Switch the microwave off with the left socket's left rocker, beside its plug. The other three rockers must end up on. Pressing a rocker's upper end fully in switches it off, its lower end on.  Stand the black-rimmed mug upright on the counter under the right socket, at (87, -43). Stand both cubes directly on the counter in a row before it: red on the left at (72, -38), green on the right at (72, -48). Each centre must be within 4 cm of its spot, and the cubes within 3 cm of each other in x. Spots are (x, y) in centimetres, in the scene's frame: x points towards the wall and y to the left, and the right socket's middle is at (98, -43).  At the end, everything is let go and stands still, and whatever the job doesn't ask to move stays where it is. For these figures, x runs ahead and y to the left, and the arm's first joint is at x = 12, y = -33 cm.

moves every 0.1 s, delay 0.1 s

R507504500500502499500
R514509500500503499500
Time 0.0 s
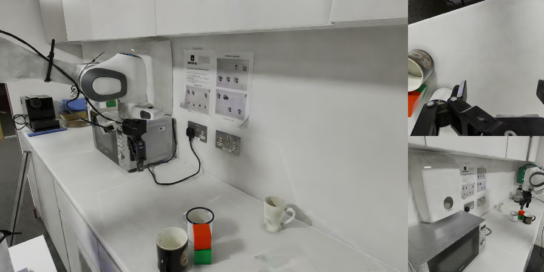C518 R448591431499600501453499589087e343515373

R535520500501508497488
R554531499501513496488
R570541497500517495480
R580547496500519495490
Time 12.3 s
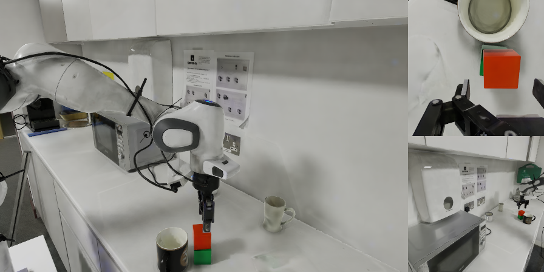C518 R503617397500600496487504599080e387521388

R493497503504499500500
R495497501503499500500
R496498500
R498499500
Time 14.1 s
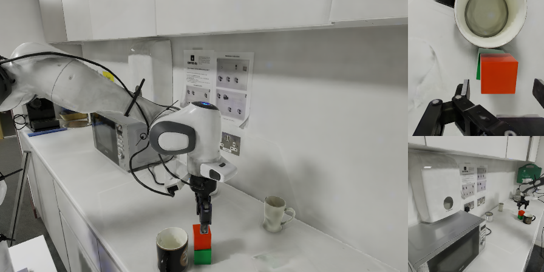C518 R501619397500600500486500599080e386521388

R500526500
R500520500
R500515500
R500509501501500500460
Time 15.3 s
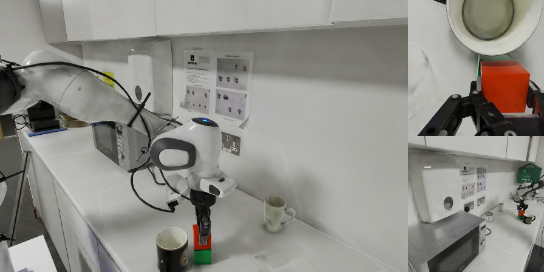C518 R501628397500600500487500599050e388522388

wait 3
R500493500
R500485500
R500471500
R500456500
R498459500
R497468499
R495480498
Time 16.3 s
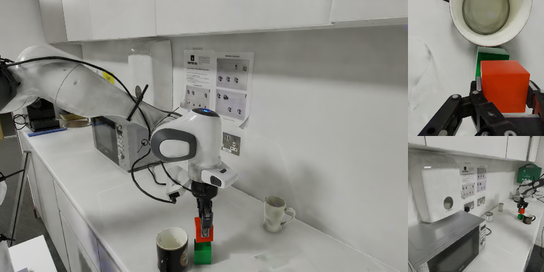C518 R502621398501600501487500599050e387521388

R495489497
R495492497
R496492497
R497492497
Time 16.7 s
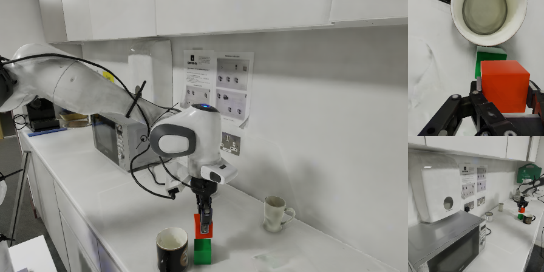C518 R502619398501600501487499599050e386521388

R499493497
R499495497
R499498497
hold
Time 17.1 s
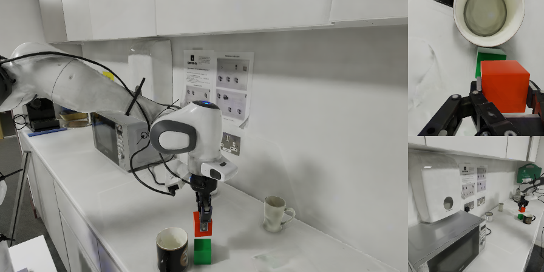C518 R501617397500600500486500599050e385521387

hold
hold
hold
hold
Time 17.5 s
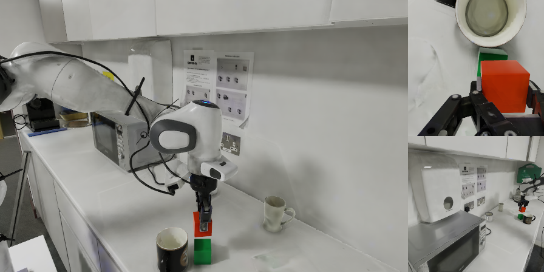C518 R501617397500600500487500599050e385521387

R497502508500499500490
R494504515500497500490
R486507536500492500490
R479510555500488500490
R472512572500484500490
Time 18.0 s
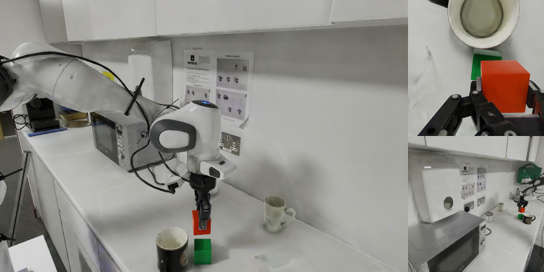C518 R500618402499600500483500599050e385521388

R469513580500481499490
R468514582501481498490
R468514581501481497490
R469514579501481497490
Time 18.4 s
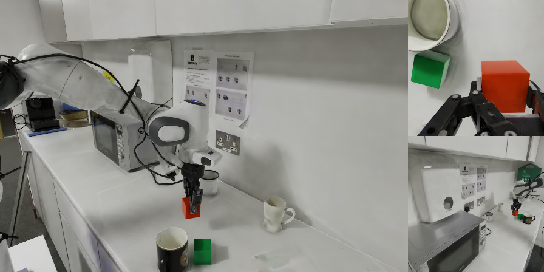C518 R491622426497600499465500594050e383520392

R469514579501481498490
R470514579501481498490
R472515580501481498490
R476517577501481498490
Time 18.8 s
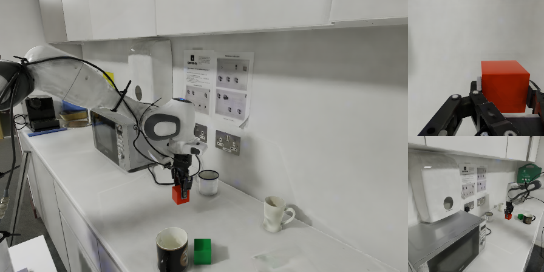C518 R480625450498600499448500585050e381521397

R479519575501482498490
R488526558501486499490
R496534542501490499490
R504536523501494499490
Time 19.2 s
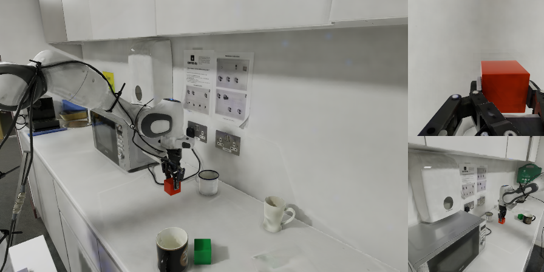C518 R470630470499600499435500576050e382522403

R509535512501497499490
R509528508
R508521506
R506513506
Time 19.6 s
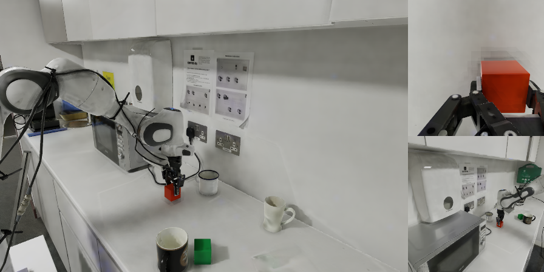C518 R470639474499600498433501574050e386525406

R506508505
R505505505
R505504504
R505504504
R505504504
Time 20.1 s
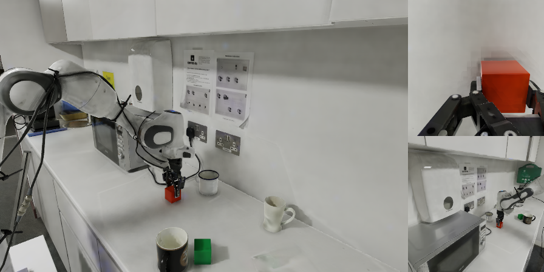C518 R471641474499600498433501574050e387526407

R504504504
R503503502
R502502502
R501502501
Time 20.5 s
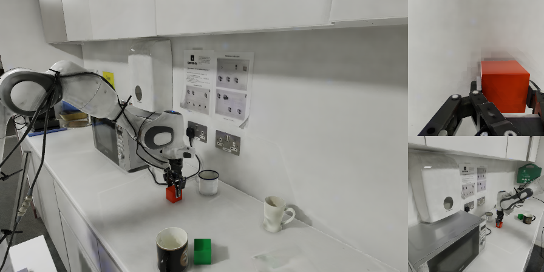C518 R472641475500600499432501573050e387526407

R501502501
R501502501
R500502501
R500502501
R500502500
R500502500
R500502500
R500502500
R500502500
R500501500500500500530
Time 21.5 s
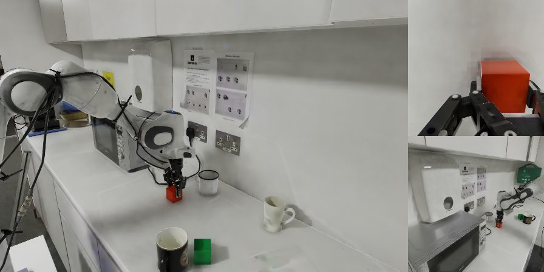C518 R472641475500600499432501573050e387526407

R500500500500500500530
R500492500500500500530
R500482500500500500523
R500455500501500500514
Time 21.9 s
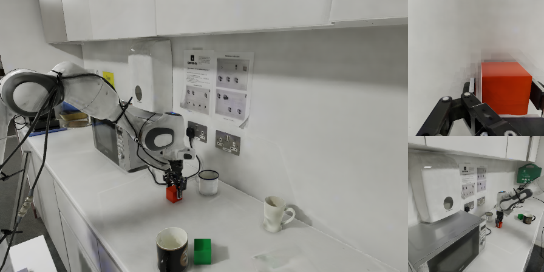C518 R472642475500600499432501573070e388526407

R499433499501500500505
R500418485500503502500
R501410472499506503500
R506419451498511505500
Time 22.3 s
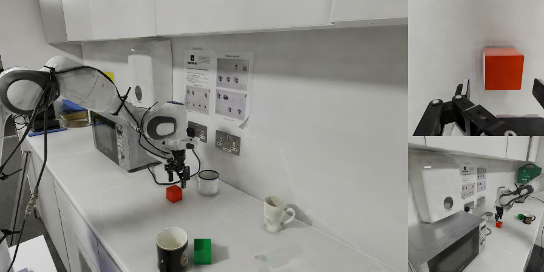C518 R475629475500600499432501574080e386525405

R511432435498515507500
R515445426498519508500
R517452423498520509500
R517455425499521509500
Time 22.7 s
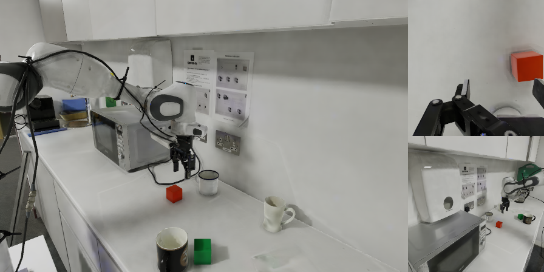C518 R482611456495600496444501583080e383522399

R516456427499521509500
R517462427499521509500
R519469427498522510500
R521482427498523510500
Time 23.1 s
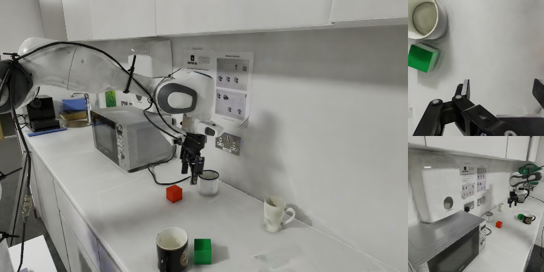C518 R489602430487599495461499592080e386522395

R524492428498523510500
R523507433498522509500
R522518438498521509500
R516534457498517507500
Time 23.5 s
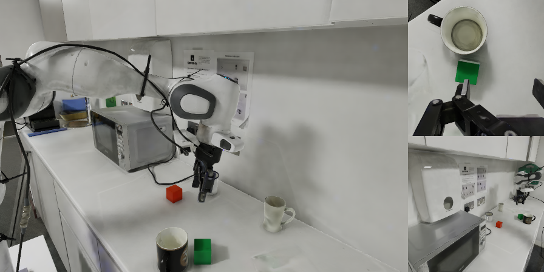C518 R498603406478598496482500598080e394526392

R510545473499513506500
R503551492500508504500
R500552503500505501500
R497541507500504500500
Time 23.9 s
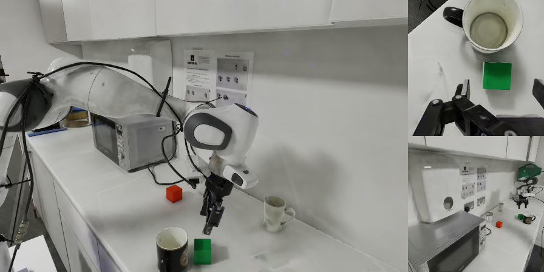C518 R502619394472596497492501600080e403531391

R493528507501503499500
R492509508501503499500
R492496508502503499500
R492489508502503499500
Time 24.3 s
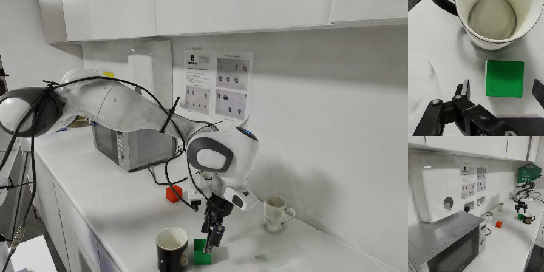C518 R503632394471596496492502600080e407534392

R493487508502503499500
R493487507502503499500
R493487507502503499500
R493488506
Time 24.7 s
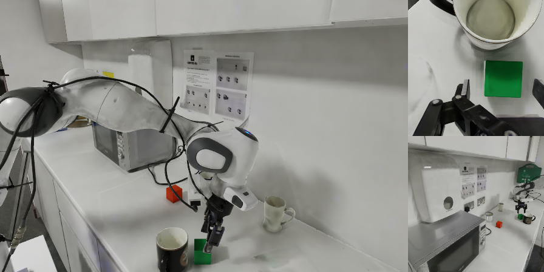C518 R503632395472596497493501600080e406534392

R492490504
R493494502
R494498500
R497501499
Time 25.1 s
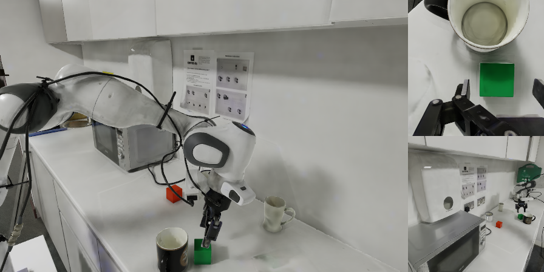C518 R501628396473596499495500600080e404532392

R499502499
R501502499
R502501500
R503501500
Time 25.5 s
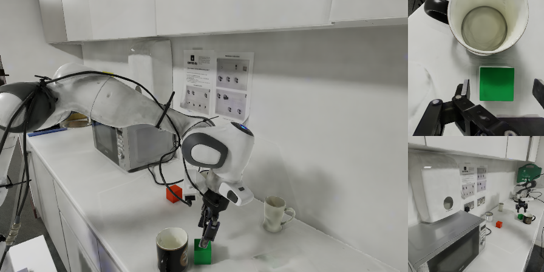C518 R500629396472596499495500600080e404532392

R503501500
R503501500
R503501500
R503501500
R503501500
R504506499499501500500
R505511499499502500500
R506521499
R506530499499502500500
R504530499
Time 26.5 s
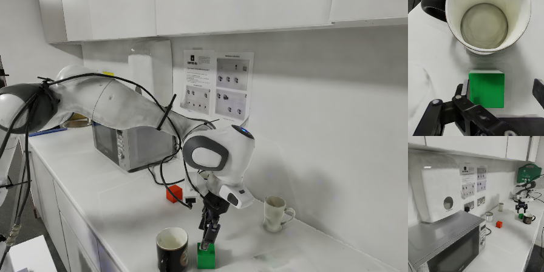C518 R501632396472596499496500600080e405533392

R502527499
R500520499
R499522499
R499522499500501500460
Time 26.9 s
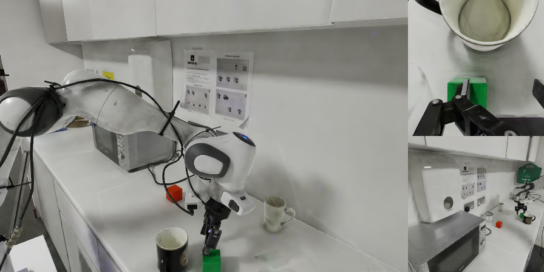C518 R502635396472596499497501600080e406534392

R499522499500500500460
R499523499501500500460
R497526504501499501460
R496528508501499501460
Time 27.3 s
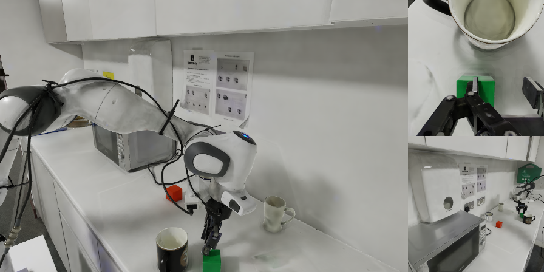C518 R503634394473596498499501600054e406534392

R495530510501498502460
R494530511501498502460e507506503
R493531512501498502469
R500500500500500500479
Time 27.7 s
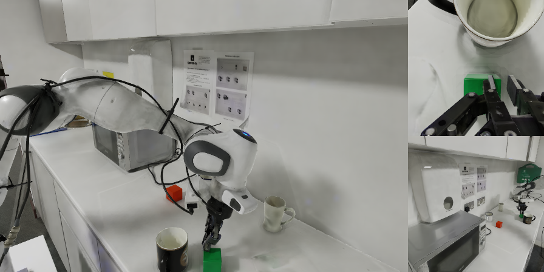C518 R504633393474597498500502600017e406533392

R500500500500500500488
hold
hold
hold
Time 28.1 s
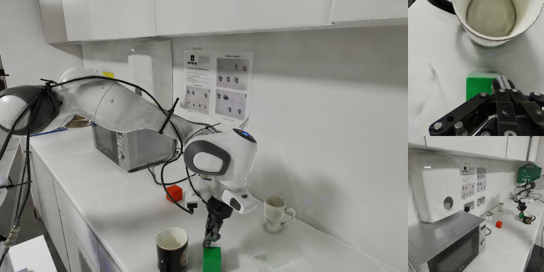C518 R504633393475597499500501600000e406533392

R500495499500500500540
R500489498500500499540
R503485495500501494540
R506482491500501489540
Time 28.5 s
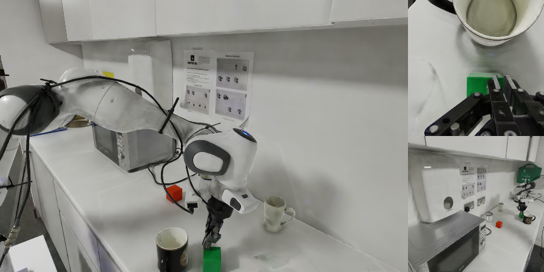C518 R504632393475597499500502600015e405533392

R506485489501501487540
R501490489501501487540
R497495490500501488540
R496498491500500489533
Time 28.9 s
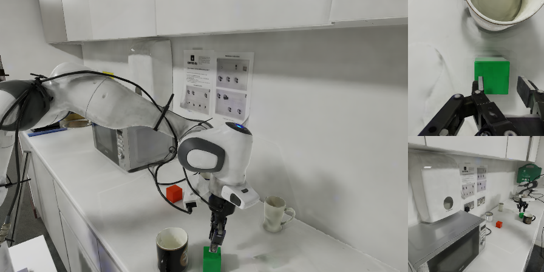C518 R509629390487599500502501600051e402530390

R494498494500500492524
R494498495499500493515
R495497495499499493507
R494497496499499494500
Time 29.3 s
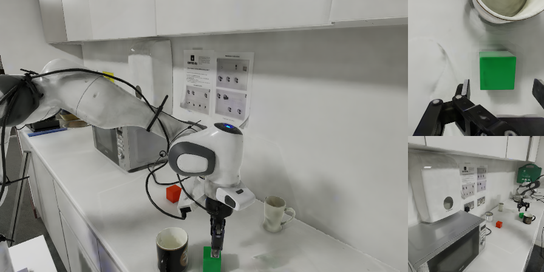C518 R510629388496600501504500600080e398528389

R493497497499499496500
R492497498
R493496498
R493496498
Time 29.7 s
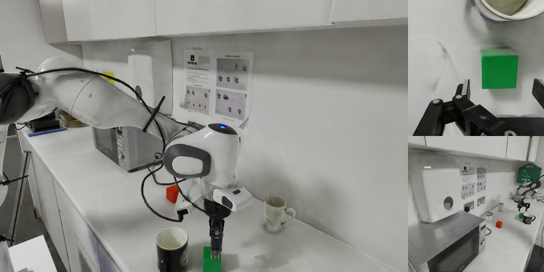C518 R510629388499600501504499600079e396527389

R494496498
R494497498
R495498499
R497499499
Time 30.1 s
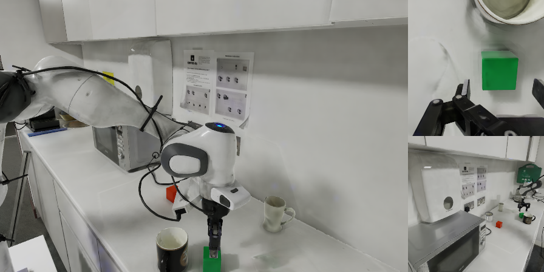C518 R509629388500600500503500600079e395526388

hold
hold
R502501499
R502501500
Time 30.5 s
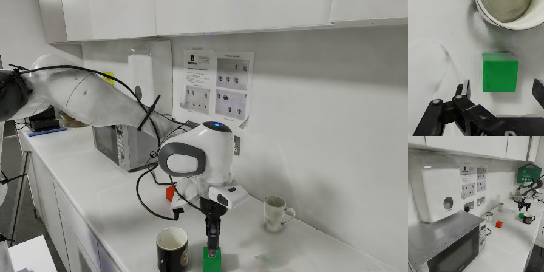C518 R508628387500600500503500600079e394525388

R502501500
R502501500
R502501500
R502501500
R502501500
R503506501
R503511502
R503523502
R503532503
R502533503
R501529504
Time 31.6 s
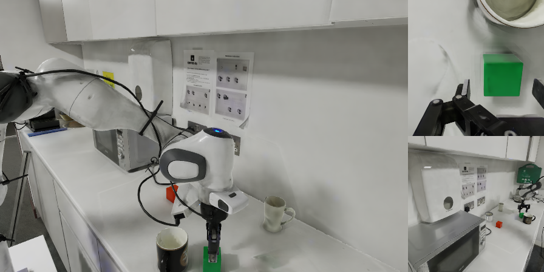C518 R509634387500600499503501600079e396526389

R501522504
R500516505
R500509505502501500460
R500505505503501500460
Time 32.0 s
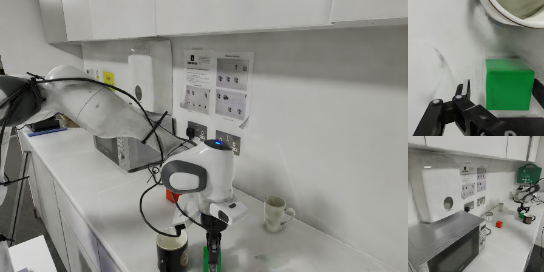C518 R509640387500600497503503600078e399528390

R500503506503501500460
R500502506503501500460
R500502506503501500460
R500502506503501500460
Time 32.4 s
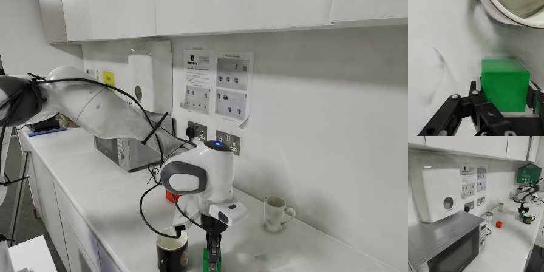C518 R509641387500600497503503600051e399528390

R499502505503501500460
R499502504502500501460
R499502503
R499503502
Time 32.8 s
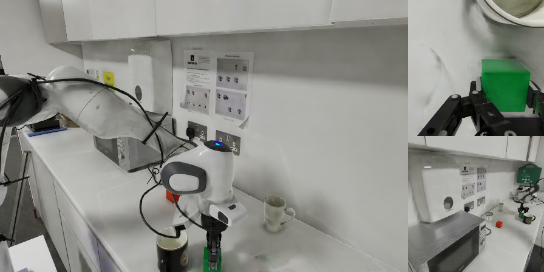C518 R509641388500600499504501600051e399528390

R499503502
R499503502
R499494502
R499486502
R499472501
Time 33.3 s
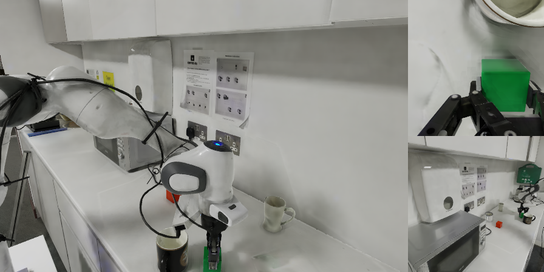C518 R509641388500600500504500600051e399528390

R499458499
R499460498
R498468496
R497479494
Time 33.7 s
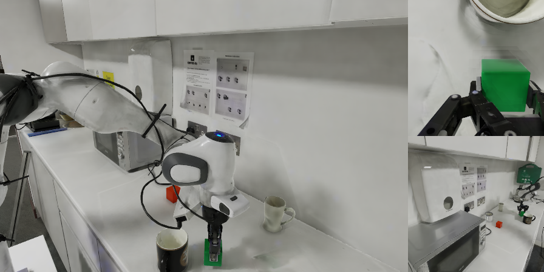C518 R510634390500600501504499600051e397527389

R497488493
R498491493
R498491493
R499491494
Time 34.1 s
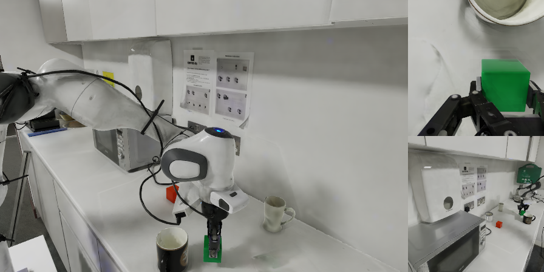C518 R509632390500600501504499600051e396526389

R500492494
R500495495
R499498497
hold
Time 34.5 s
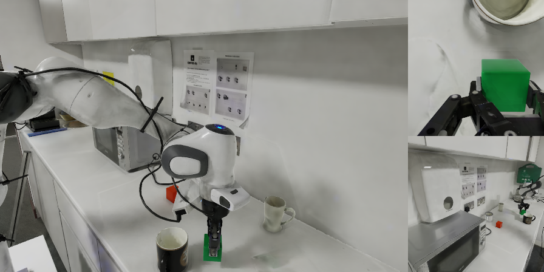C518 R509630388499600500503500600051e396526389

hold
hold
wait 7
R498501507500498499490
R496500515500495499490
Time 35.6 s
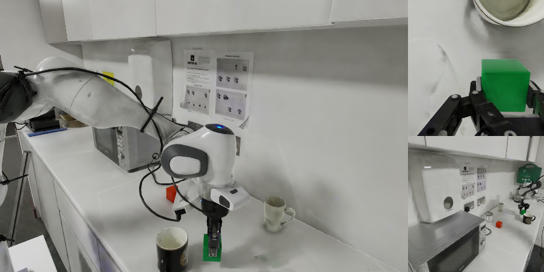C518 R509630388499600500503500600051e395526389

R490500537500488499490
R485499555500482499490
R480498573501475499490
R476498582501472498490
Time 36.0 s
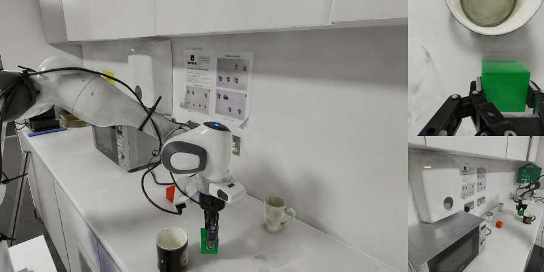C518 R506631399498600499493501600051e394526391

R475497585502470498490
R475498584502469498490
R475498582502469498490
R477498581502469498490
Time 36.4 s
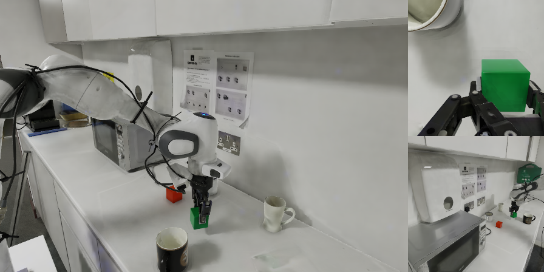C518 R498631426498600499465500594051e391525396

R479498576501470498490
R481498573501471498490
R489509555502478498490
R497520539502484499490
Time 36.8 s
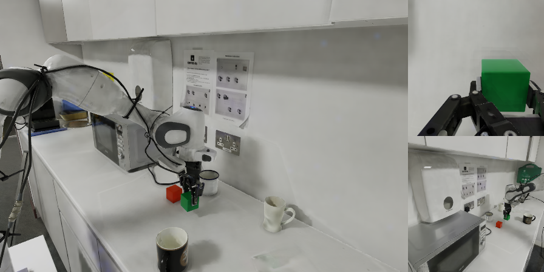C518 R489631449498600498440500580051e389525401

R506527519502490499490
R510531508501494499490
R511527503501496499490
R509522503501497499490
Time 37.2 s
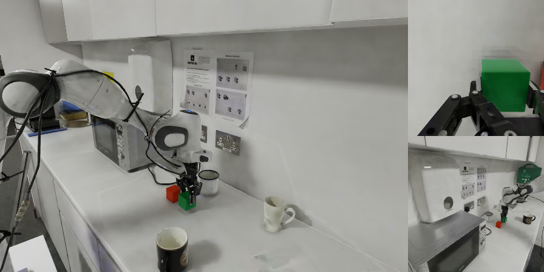C518 R487637456499600498433500574051e391526404

R508513502502498499490
R507506502502498499490
R506504502502498499490
R506504502502498499490
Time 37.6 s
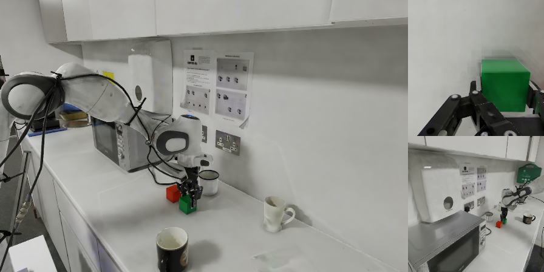C518 R488641456499600498433501574051e392528405

R506504502502498499490
R506504502502498499490
R505504502
R503504502
R501504502
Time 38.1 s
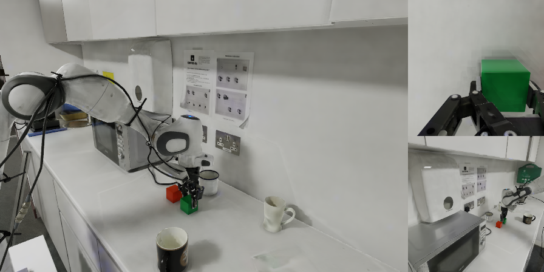C518 R489641456500600499432501573051e392528404

R500504502
R500504502
R500504502
R500504502
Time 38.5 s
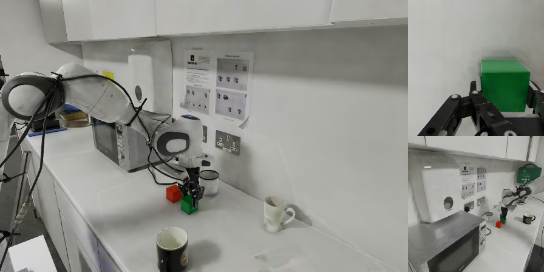C518 R489641456500600499432500573051e393528404

R500504502
R500504502
R500504502
R500504502
R500504502
R500503502500500500529
R500502502500500500529
R500494502500500500529
R499484501500500500522
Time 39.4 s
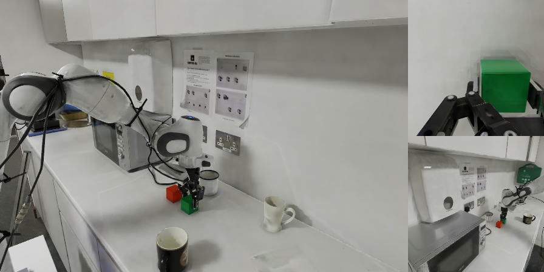C518 R489642456500600499431500573062e393528404

R500458503501500499511
R501435506502500498500
R499422522507500494485
R497417538512501489488
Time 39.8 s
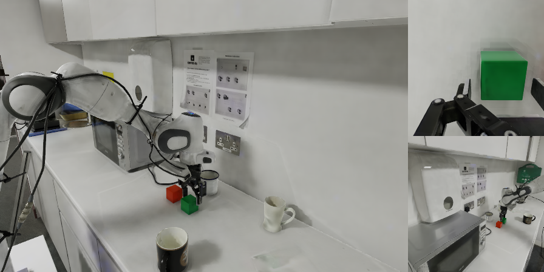C518 R492636459502600501431501572076e392527404

R494424554516501485474
R494434563519501482484
R493443567520502480470
R492449567520502480479
